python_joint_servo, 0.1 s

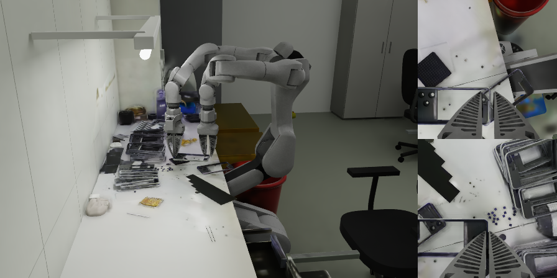R joints 15 -17 -112 -82 68 -64 32, 520 -22 68, 1 9 -100, 97 -25 -1, 2. L joints -17 23 109 -120 -68 67 -23, 351 -6 72, -2 -6 -100, -97 25 0, 23. Camera 526 1787 808, -9 -93 -34, -100 10 0
right.servo_j([0.255, -0.300, -1.952, -1.426, 1.193, -1.109, 0.563])
right.gripper.move(0.002)
left.servo_j([-0.299, 0.394, 1.896, -2.092, -1.186, 1.169, -0.405])
left.gripper.move(0.023)

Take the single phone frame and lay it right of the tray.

right.servo_j([0.263, -0.330, -1.958, -1.464, 1.191, -1.101, 0.551])
right.gripper.move(0.000)
left.servo_j([-0.433, 0.427, 1.949, -2.132, -1.253, 1.115, -0.430])
left.gripper.move(0.025)
